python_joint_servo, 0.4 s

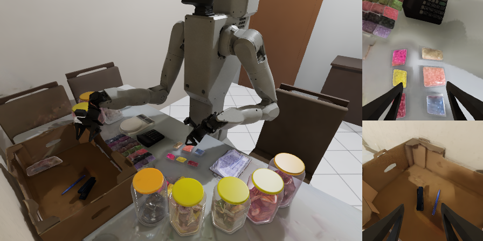R joints -23 -6 2 86 15 -43 42, 766 -152 238, 73 47 -50, 54 -84 0, 58. L joints -23 21 -4 -127 -35 30 79, 327 123 109, 15 -60 -79, -97 -24 0, 72. Camera 1000 658 828, -62 -55 -57, -67 75 0
right.servo_j([-0.402, -0.102, 0.034, 1.497, 0.255, -0.750, 0.739])
right.gripper.move(0.058)
left.servo_j([-0.399, 0.372, -0.075, -2.211, -0.606, 0.519, 1.383])
left.gripper.move(0.072)

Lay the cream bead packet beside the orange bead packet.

right.gripper.move(0.059)
left.servo_j([-0.451, 0.437, 0.043, -2.227, -0.438, 0.457, 1.399])
left.gripper.move(0.073)
